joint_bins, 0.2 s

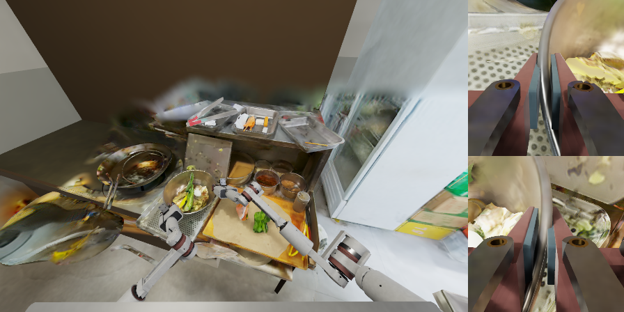R joints 137 -96 -136 -67 13 50 40, 696 104 114, 71 43 -56, 31 -90 -30, 6. L joints -82 -92 138 -113 62 89 -89, 566 317 119, 72 43 -55, 65 -69 31, 6. Torso joints 620. Base. Head 0 38. Camera 112 -1 787, 78 0 -62, 0 -100 0

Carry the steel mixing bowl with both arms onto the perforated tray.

129 128 125 130 128 127 132 0 129 129 127 129 128 127 127 0 128 128 128 128 128 128
